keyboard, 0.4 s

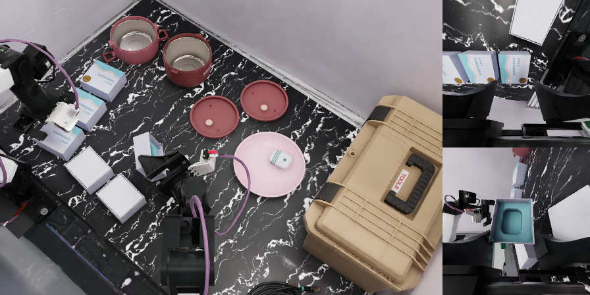R -148 1038 476, -52 15 84, 32 95 3, 84. L -421 1021 585, 27 95 -14, -47 0 -88, 91. Camera 1131, 3 89 45, 100 -3 0

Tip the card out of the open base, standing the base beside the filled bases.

R> d9 f2 s36 i16 q10 l26 x6
